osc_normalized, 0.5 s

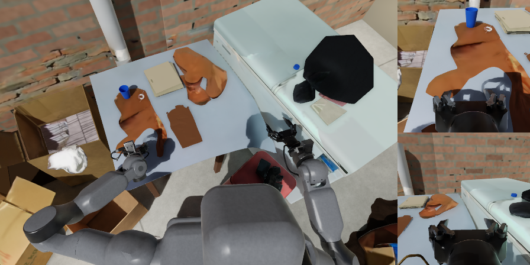R 540 -328 201, 92 25 -29, 26 -96 1, 88. L 523 348 12, 64 20 -74, 32 -95 3, 79. Camera 8 52 1175, 45 -3 -89, -4 -100 1

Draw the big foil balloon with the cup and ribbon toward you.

[0.000, 0.000, 0.000, 0.000, 0.000, 0.000, -1.00, 0.044, 0.019, 0.193, 0.000, 0.002, 0.000, -0.79]
